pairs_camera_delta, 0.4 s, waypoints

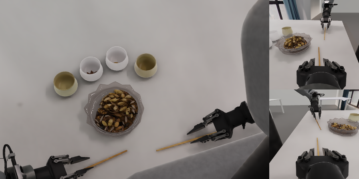R 175 147 1115, -84 44 31, -29 -86 42, 30. L -137 219 1078, 80 -12 59, 41 82 -39, 31. Camera 1101, 0 -44 -90

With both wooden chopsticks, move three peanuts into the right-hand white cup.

R: position x=+2 y=+6 z=+14 grip=-8 | L: position x=+7 y=+6 z=+14 rotation rx=+0.0 ry=-0.2 rz=-0.4 grip=-9
